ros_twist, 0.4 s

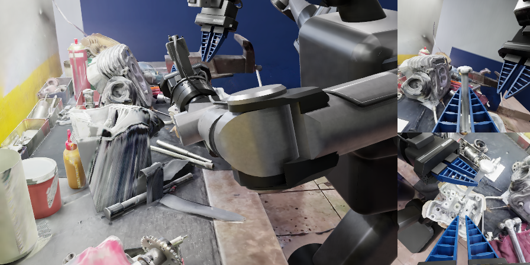R 281 -278 199, 32 31 -90, 69 -72 0, 11. L 359 -241 182, 18 -97 17, -94 -12 31, 12. Camera 401 735 432, -9 -91 -40, -100 10 0

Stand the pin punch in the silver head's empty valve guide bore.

right_twist: {linear: {x: 0.000, y: 0.000, z: 0.000}, angular: {x: 0.00, y: 0.00, z: 0.00}}
right_gripper: {position: 0.010}
left_twist: {linear: {x: -0.005, y: 0.000, z: -0.013}, angular: {x: 0.00, y: 0.00, z: 0.00}}
left_gripper: {position: 0.000}
